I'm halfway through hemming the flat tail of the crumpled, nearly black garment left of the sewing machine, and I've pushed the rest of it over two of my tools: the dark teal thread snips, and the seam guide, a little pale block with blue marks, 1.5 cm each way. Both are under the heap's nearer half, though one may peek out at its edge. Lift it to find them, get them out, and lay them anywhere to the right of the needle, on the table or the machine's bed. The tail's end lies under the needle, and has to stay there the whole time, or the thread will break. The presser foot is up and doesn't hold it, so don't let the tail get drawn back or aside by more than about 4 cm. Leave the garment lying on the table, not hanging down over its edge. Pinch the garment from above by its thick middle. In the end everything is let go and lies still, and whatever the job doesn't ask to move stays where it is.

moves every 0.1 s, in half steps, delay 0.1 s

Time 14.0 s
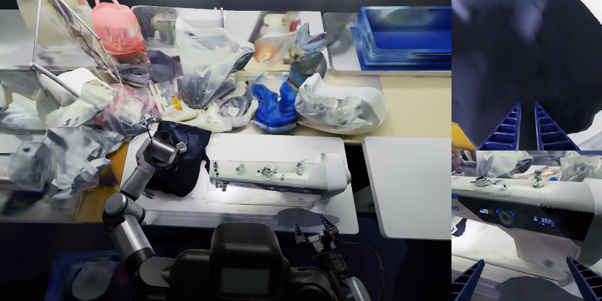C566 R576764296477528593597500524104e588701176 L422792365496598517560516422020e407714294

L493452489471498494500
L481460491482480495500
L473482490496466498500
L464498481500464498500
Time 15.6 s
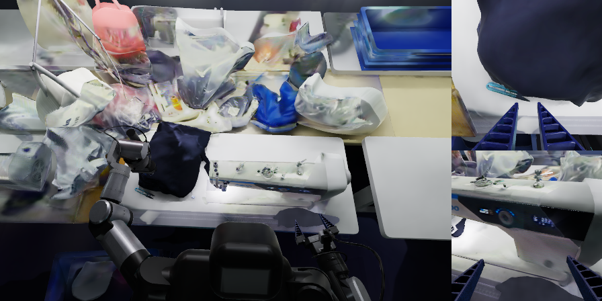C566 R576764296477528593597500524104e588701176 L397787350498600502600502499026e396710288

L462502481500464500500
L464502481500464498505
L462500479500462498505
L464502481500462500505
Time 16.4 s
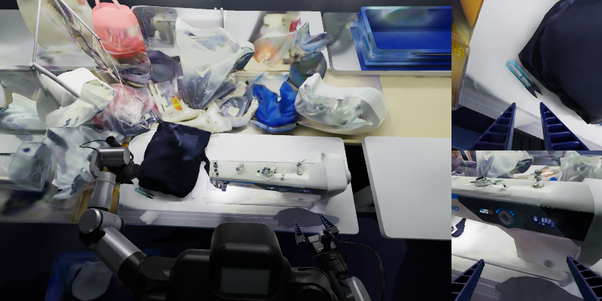C566 R576764296477528593597500524104e588701176 L383789342499600500586501551032e390710281

L473518486500462500500
L475530488500462500500
L475538488500462500500
L483544491500466500500
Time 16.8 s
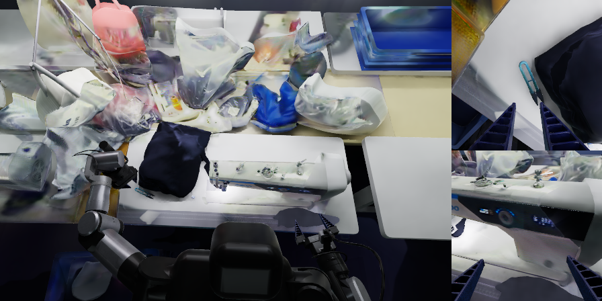C566 R576764296477528593597500524104e588701176 L378793340499600500569501573032e389712280

L492540495500472500500
L496534498500476498500
L496518498500486500500
L496514500502490500500
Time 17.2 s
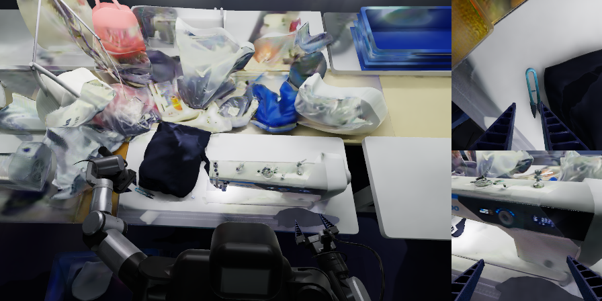C566 R576764296477528593597500524104e588701176 L376801338499600499554501584032e391715280

L498516502502490500500
L498518498500488500500
L500514500500490500500
L498512500500492500500
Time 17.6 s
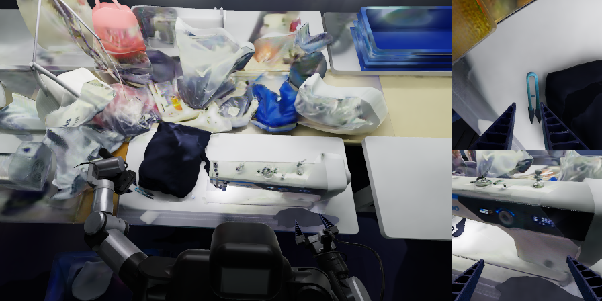C566 R576764296477528593597500524104e588701176 L375804338499600500547500588032e392717280

L498512500500492500500
L498510500500492500500
L500510500500494500500
L500508502
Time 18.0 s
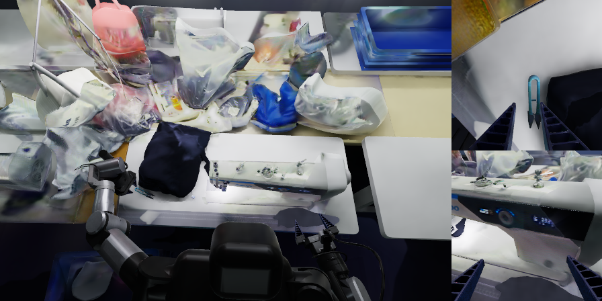C566 R576764296477528593597500524104e588701176 L375806338499600500542501591032e393717281

hold
hold
hold
hold
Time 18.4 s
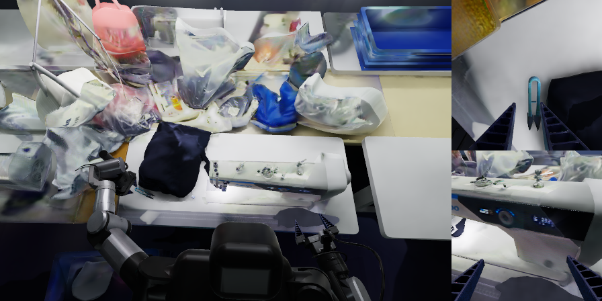C566 R576764296477528593597500524104e588701176 L375807338499600500541501591032e393718281

L502504502
L502508502
L502510502
L502508502
L502508502
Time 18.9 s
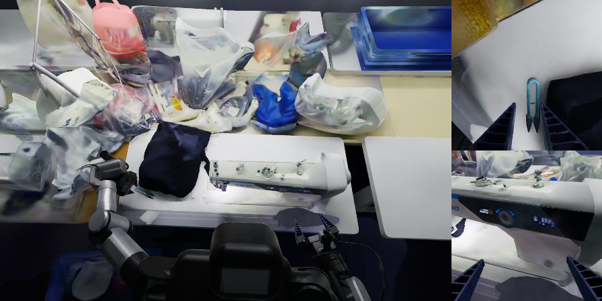C566 R576764296477528593597500524104e588701176 L375808338499600500541500591032e394718282

L502510502
L502510502
L500508502
L500508502
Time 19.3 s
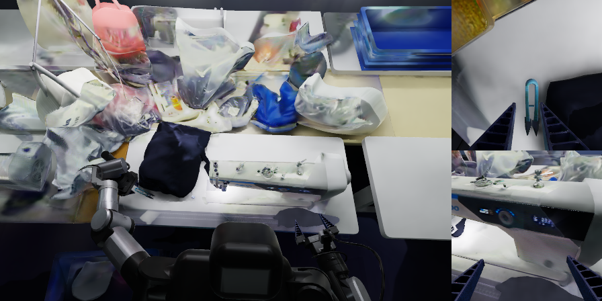C566 R576764296477528593597500524104e588701176 L376810339499600500542500591032e396719283

L502508502
L504510502
L502508502
L502508500
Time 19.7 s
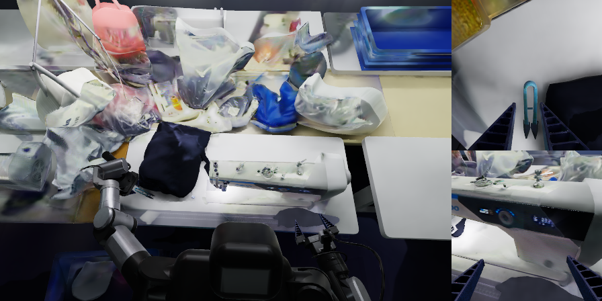C566 R576764296477528593597500524104e588701176 L376812339499600500542500591032e397720284

L500510502
L502510502
L502508502
L500508502
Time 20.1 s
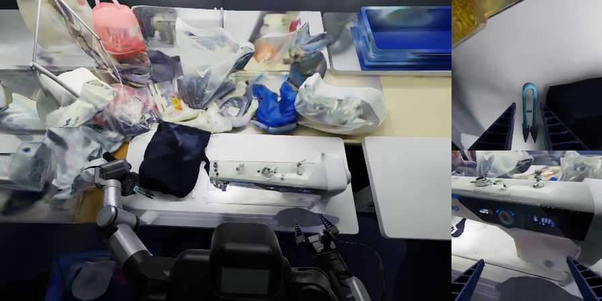C566 R576764296477528593597500524104e588701176 L376814339499600500542501591032e399720286

L500510502
L500510500
L502508500
L502508500
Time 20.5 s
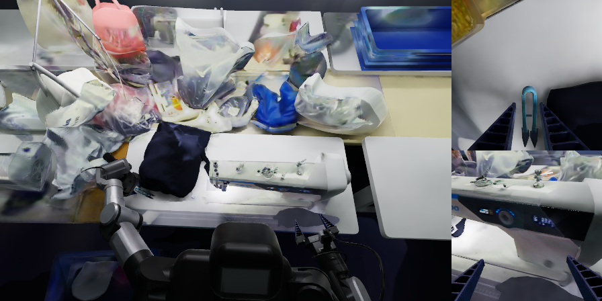C566 R576764296477528593597500524104e588701176 L376816339499600500541501591032e402720288

L502510502
L502508502
L502508502
L502510502
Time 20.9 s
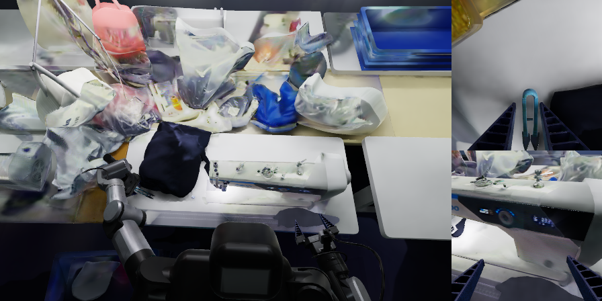C566 R576764296477528593597500524104e588701176 L376817339499600500542501591032e405720290

L502508502
L500500500
hold
hold
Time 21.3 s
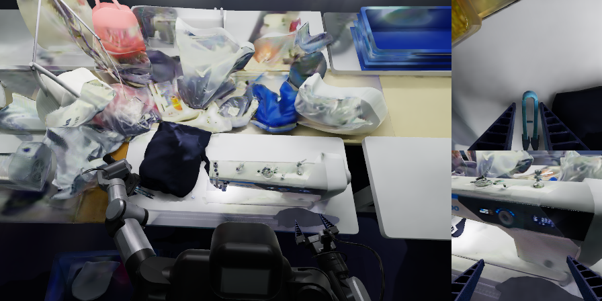C566 R576764296477528593597500524104e588701176 L376818339499600500542500591032e406720291

hold
L500498500
L500496500
L500498502500500500468
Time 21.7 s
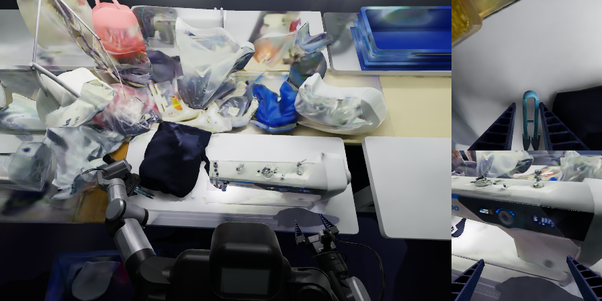C566 R576764296477528593597500524104e588701176 L376818339499600500542501591032e406720291

L500498502500500500468
L500498500500500500481
L498500500500500500485
L498500500500500500485
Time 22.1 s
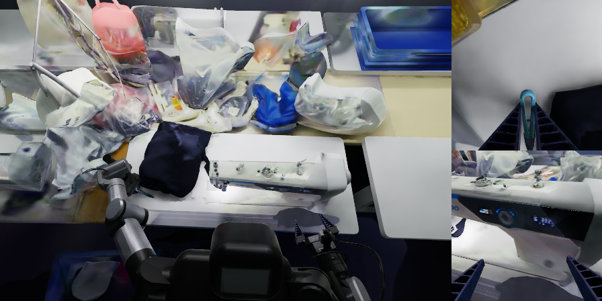C566 R576764296477528593597500524104e588701176 L376818339499600500542500591017e406720291

L500500500500500500485
hold
hold
hold
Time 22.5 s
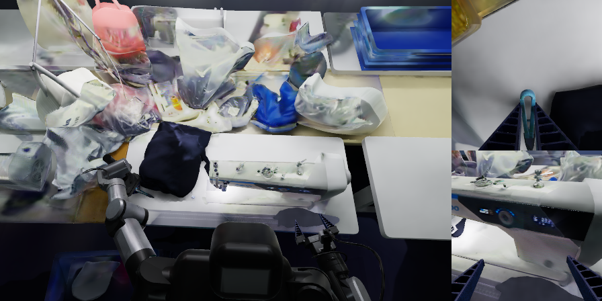C566 R576764296477528593597500524104e588701176 L376818339499600500542500591017e406720291

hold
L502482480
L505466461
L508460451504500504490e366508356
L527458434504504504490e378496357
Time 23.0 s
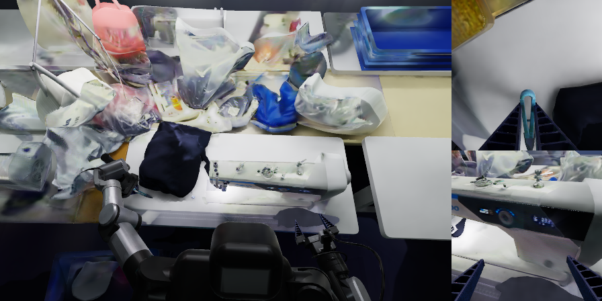C566 R576764296477528593597500524104e588701176 L375814337500600499539501592017e399720285

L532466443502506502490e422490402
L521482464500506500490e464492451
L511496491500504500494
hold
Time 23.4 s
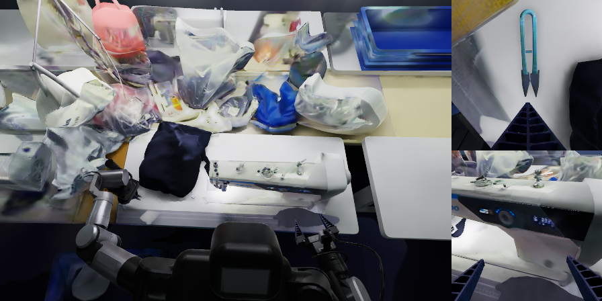C566 R576764296477528593597500524104e588701176 L379810329499600500541500591000e386719269

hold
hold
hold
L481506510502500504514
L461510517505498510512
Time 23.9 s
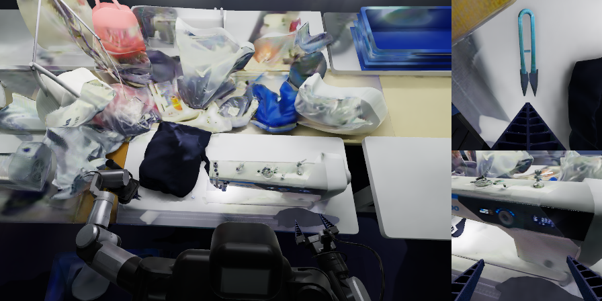C566 R576764296477528593597500524104e588701176 L378810330498600501541500591001e386720270

L457512519505496510522
L467510517503498508514
L473508514502498506508
L487504509
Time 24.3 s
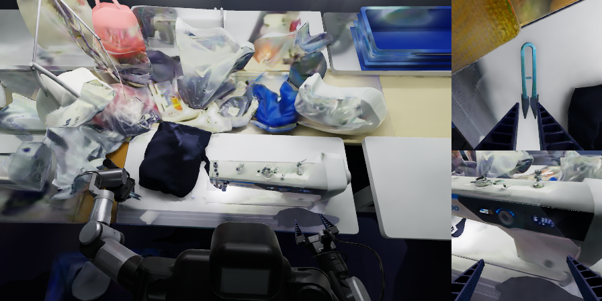C566 R576764296477528593597500524104e588701176 L371812333492600503540500592024e388720272

L489504507502500504513
L487504507502500504513
L487504507500500504508
L489504507
